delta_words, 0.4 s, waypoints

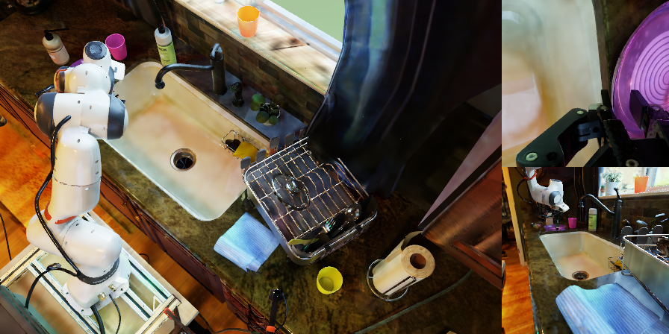R -581 1380 1074, -27 92 30, -61 -40 68, 26. Camera 1409, 0 89 46, 100 -1 0

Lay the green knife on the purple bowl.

R right 86 up 74 near 134 tipnear 17 ccw 5 tipright 13 open 1
